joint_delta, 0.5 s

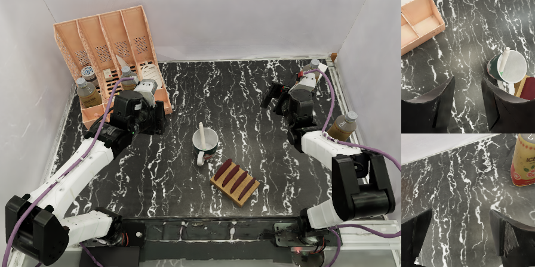R joints 9 84 41 25 6 21, 430 -245 153, 95 3 -30, -7 -95 -30, 91. L joints -24 67 54 -22 1 -13, 313 152 196, 74 -34 -58, -29 -94 19, 40. Camera -178 -3 938, 51 3 -86, 0 -100 -3

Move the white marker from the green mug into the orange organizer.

L363646547575484398501
